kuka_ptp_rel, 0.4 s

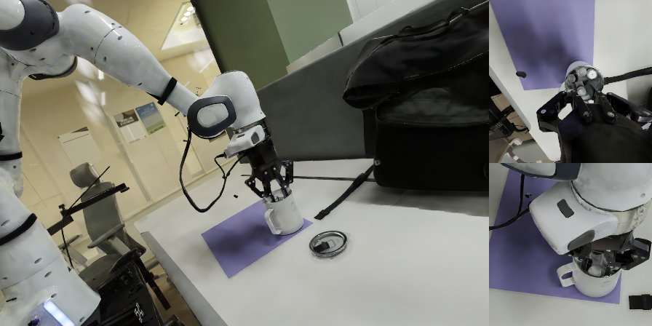R joints -1 29 -16 -123 13 149 81, 535 -178 92, -2 -2 -100, 95 -31 -1, 34. Camera 189 -700 352, 48 85 -20, 76 -52 -39

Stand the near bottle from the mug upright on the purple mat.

PTP_REL {A1 -0.58, A2 -0.16, A3 0.31, A4 -0.32, A5 0.53, A6 0.53, A7 -0.75}
GRIP(29.3)
